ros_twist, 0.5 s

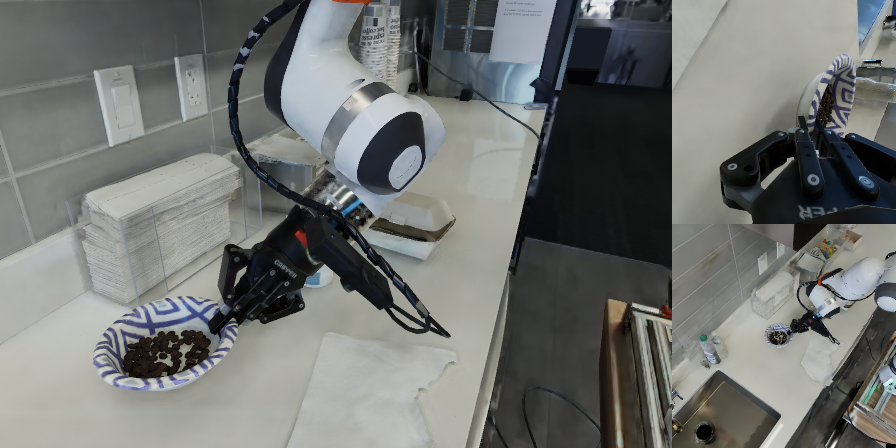R 544 131 73, 46 59 -66, 41 52 75, 11. Camera 237 459 435, 39 -80 -46, -89 -45 2

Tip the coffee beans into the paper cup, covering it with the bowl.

twist: {linear: {x: -0.033, y: -0.110, z: 0.123}, angular: {x: 0.14, y: 0.03, z: -0.28}}
gripper: {position: 0.011}
